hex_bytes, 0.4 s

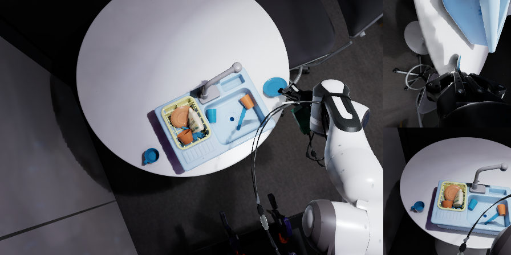R 369 1107 339, -52 71 48, -52 -71 48, 4. Camera 1145, 0 99 17, 100 0 0

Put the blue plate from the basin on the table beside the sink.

8017C77DD8688027FFC01
